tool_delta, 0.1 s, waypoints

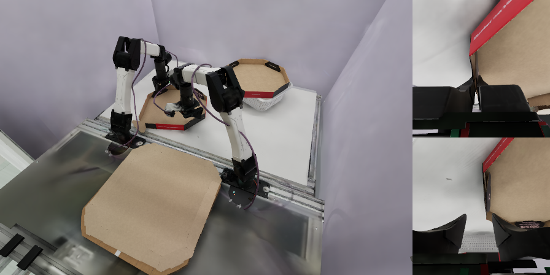R -55 660 744, 2 100 -1, -60 2 80, 55. L -291 716 1015, -3 100 -2, 66 1 -75, 6. Camera 735, 0 74 67, 100 0 0

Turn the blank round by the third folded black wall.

R501502501499500499501 L551511490499501539494
